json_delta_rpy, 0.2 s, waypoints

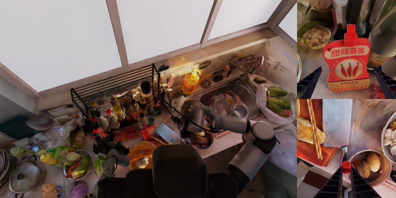R 311 -176 187, 5 7 -100, 79 -62 0, 16. L 333 385 105, 59 58 -55, 71 -71 2, 103. Camera 40 55 1202, 46 -1 -89, -5 -100 -2

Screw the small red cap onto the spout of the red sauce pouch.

{"right": {"position": {"x": -0.2, "y": -0.2, "z": -0.2}, "grip": 0.01}, "left": {"position": {"x": 0.8, "y": 2.9, "z": -10.2}, "rotation": {"roll": 1.5, "pitch": -0.9, "yaw": 1.0}}}
